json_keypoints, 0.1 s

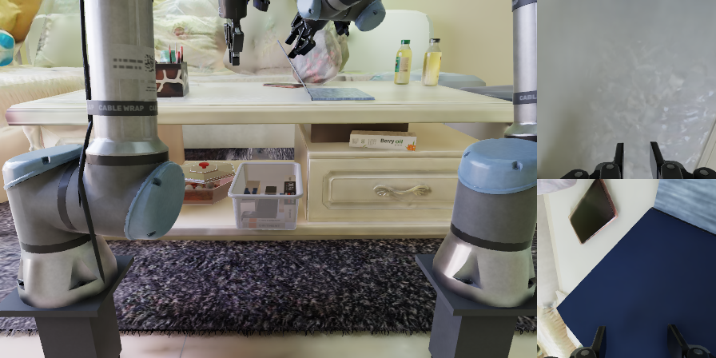R 673 -56 274, 56 51 -65, -70 -12 -70, 56. L 568 108 246, 25 3 -97, -92 -30 -24, 26. Camera -554 2 277, 94 1 -33, 1 -100 -1
{"right": {"points": [605.1, -117.1, 352.8, 699.2, -51.7, 300.9, 646.0, -61.0, 248.0]}, "left": {"points": [538.1, 104.4, 362.4, 546.8, 100.7, 240.7, 588.9, 114.4, 251.8]}}

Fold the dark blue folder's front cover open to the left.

{"right": {"points": [605.0, -105.2, 332.0, 698.9, -39.6, 280.1, 646.0, -48.8, 227.4]}, "left": {"points": [535.1, 111.5, 364.6, 543.0, 111.9, 242.7, 585.4, 124.5, 254.0]}}
